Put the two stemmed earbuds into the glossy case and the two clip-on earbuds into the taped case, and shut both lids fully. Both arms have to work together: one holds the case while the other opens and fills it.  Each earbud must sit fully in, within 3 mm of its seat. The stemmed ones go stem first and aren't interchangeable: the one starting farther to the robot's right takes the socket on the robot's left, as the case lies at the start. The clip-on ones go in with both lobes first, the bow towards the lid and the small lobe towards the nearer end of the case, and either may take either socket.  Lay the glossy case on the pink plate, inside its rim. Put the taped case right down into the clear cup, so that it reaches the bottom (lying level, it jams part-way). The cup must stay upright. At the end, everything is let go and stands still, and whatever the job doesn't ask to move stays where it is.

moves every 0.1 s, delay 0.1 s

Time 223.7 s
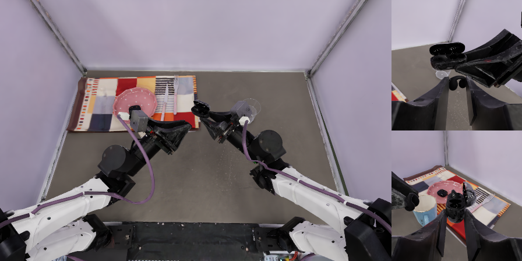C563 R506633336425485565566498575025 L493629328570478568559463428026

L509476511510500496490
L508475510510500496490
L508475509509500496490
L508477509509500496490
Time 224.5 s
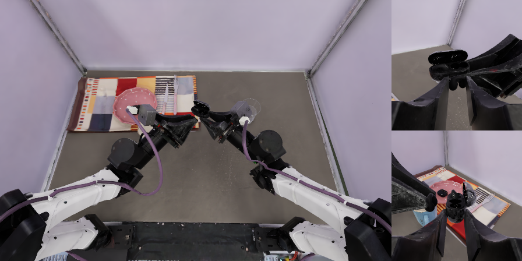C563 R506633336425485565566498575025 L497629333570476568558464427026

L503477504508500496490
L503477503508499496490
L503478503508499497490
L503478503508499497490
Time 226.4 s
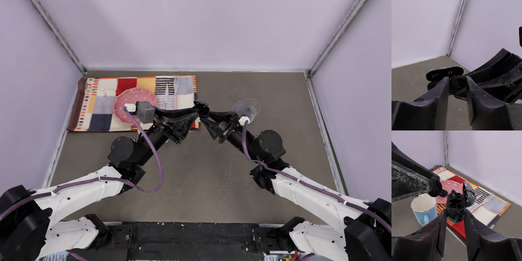C563 R506633336425485565566498575025 L498623334568468566558468425026

L511500512503500499490
L511497512505500498490
L507494507505500498490
L504492504505500498490
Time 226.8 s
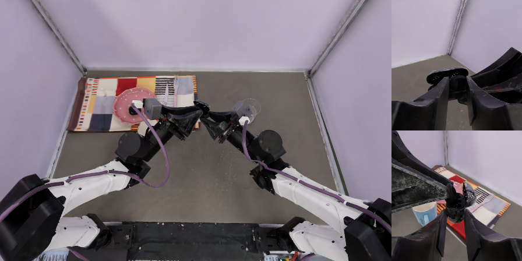C563 R506633336425485565566498575025 L501626337569469566558468425026

L502490502505500498490
L501490502504500498490
L501494501503500498490
L501497500
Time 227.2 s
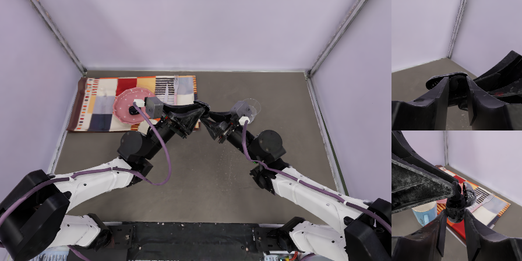C563 R506633336425485565566498575025 L502625339568467565557470424026

L501498500
L501502500
L502504499
L502506498
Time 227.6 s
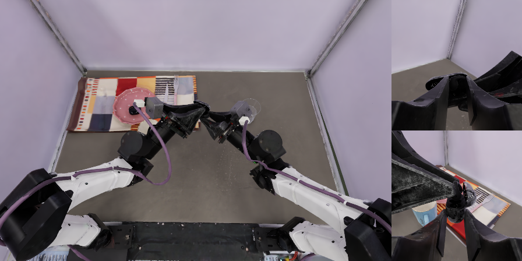C563 R506633336425485565566498576025 L503625339568466565557470424026

L503508497
L502509497
L501509497
L499509498
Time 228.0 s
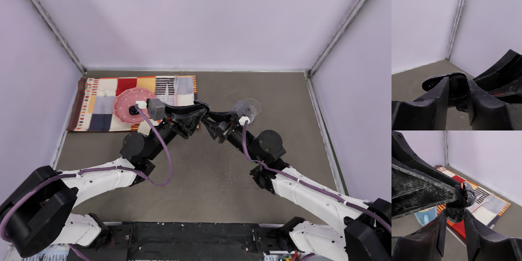C563 R506633336425485565566498576025 L504625338569464563556471423026

L499508498
L498509498
L498510498
L498510499
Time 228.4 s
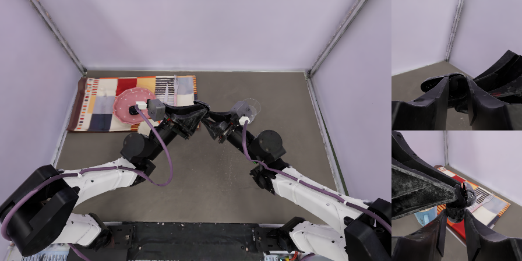C563 R506633336425485565566498576025 L504625338568463563556471422026

L498509500
L499505501
L499502501
hold
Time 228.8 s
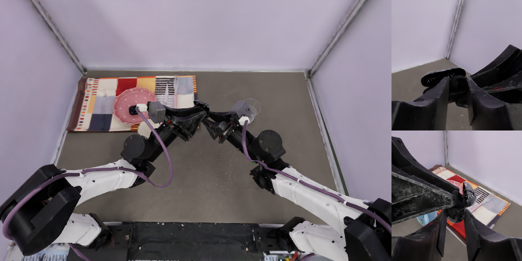C563 R506633336425485565566498576025 L504627338569464563556471423026

hold
L500501501499500501514
hold
hold
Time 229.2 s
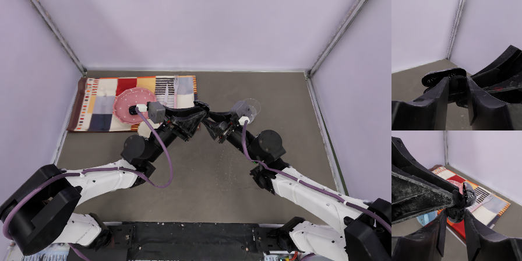C563 R506634336425486565566499575025 L504627337568464564556470423031

R500497500 L499502501499500501491
R500497500 L499502501499500501490
R500497500 L499501501499500501492
R500497500
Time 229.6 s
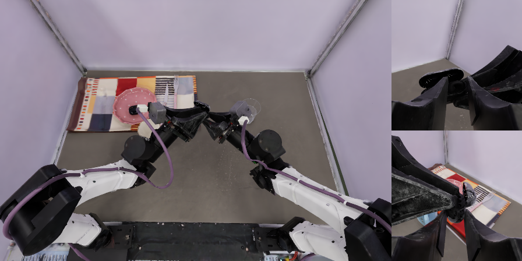C563 R506634336425486565566499575025 L504627337569464563556470423029

R500497500
R500497500
R500497500
R500497500
R500497500 L498494499
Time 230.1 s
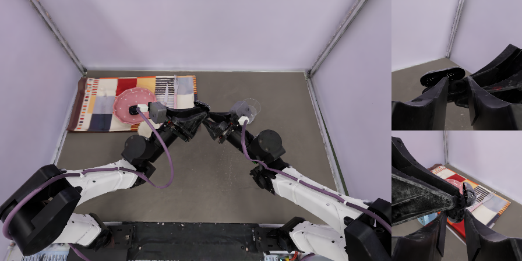C563 R506634336425486565566499575025 L504628337569465564557470423028

R500497500 L497490500
R500497500 L490487494
L486486490
L484486487
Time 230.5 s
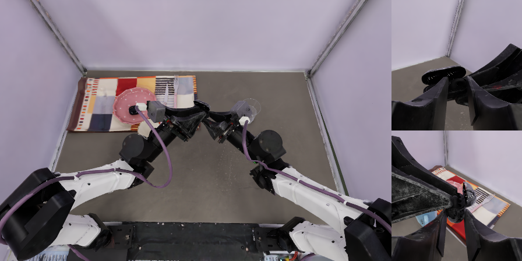C563 R506633336425484565566498575025 L503626337569467564557470423028

R500503500 L486489487
R500503500 L492494491
R500503500 L495498492
R500503500 L496499492
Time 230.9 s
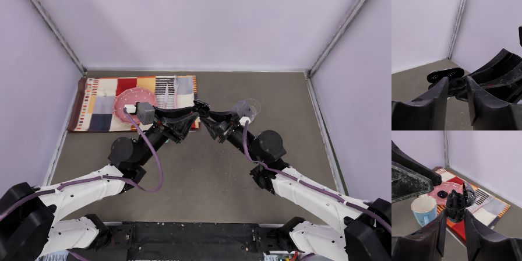C563 R506632336425484564565498576025 L498623334568465565558471424028

R500503500 L495498491
R500503500 L494495490
R500503500 L493494491
R500503500 L494495491
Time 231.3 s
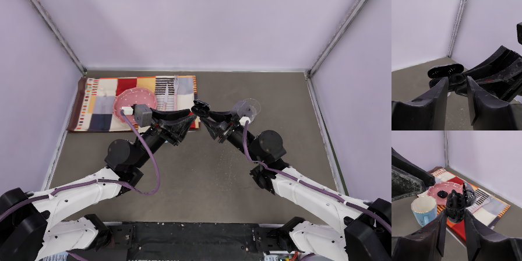C563 R506632336425484564565498576025 L497623333568467565558471424028

R500503500 L496496494
R500503500 L499497495
R500502500 L500498497
L501499497
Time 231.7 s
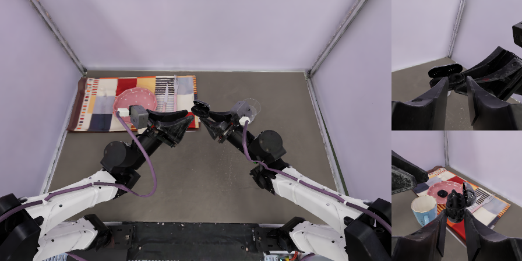C563 R506633336425484564565498576025 L495622331568466565558471424028

L501498497
L501498497
L501498497
L501497498
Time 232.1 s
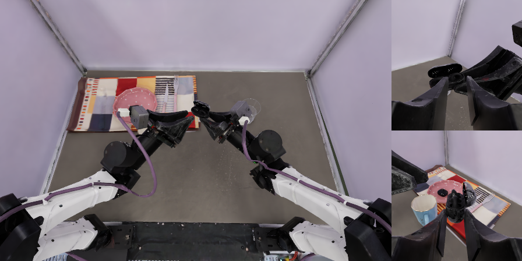C563 R506633336425485564565498576025 L495623331568467565558471424028

L500496498
L500495498
L500496499
L500497499
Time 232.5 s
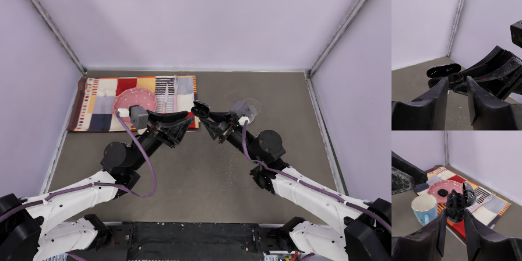C563 R506633336425485564565498576025 L495623331569466564557470423028

hold
hold
hold
hold
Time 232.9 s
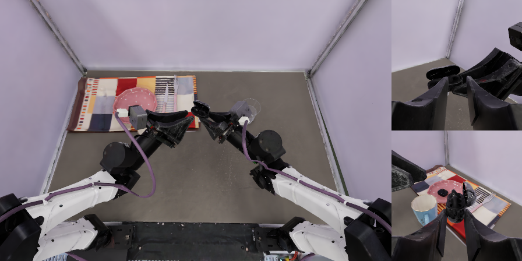C563 R506633336425485564565498576025 L495622330568465564557470423028

hold
L501501502498500502472
L501500503496500504472
L503500507490501509483
L504497511486502513500
